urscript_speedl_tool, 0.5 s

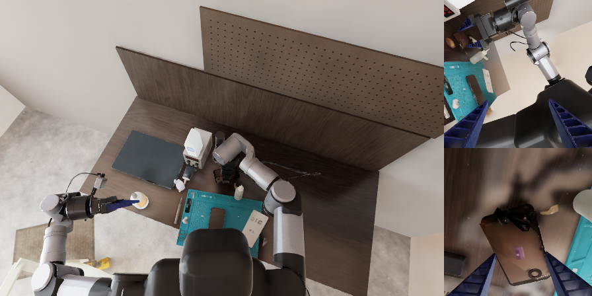R 32 1165 408, 4 100 0, -1 0 -100, 69. L -325 975 224, 99 -4 15, 1 -94 -34, 85. Camera 1216, 1 91 42, 100 -1 0

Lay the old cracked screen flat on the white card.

speedl(in_tool([-0.109, 0.125, -0.020, 0.02, -0.02, -0.63]), a=5) # right
rq_move(102) # right
speedl(in_tool([0.000, 0.000, 0.000, 0.00, 0.00, 0.00]), a=5) # left
rq_move(44) # left
